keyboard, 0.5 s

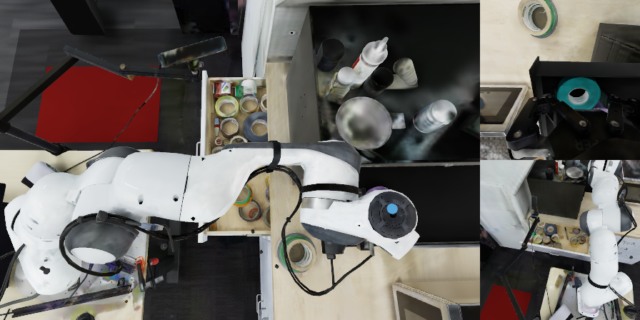R 308 756 13, 24 97 0, -3 1 100, 72. Camera 1091, 0 97 22, 100 0 0

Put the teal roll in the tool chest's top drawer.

> r1 z12
